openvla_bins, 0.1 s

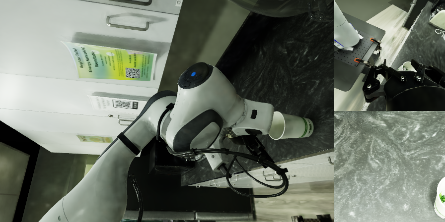R 258 112 604, 60 52 60, -24 -61 76, 88. Camera 549, -99 -8 -14

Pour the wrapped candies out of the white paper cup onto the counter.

135 123 125 140 124 136 255
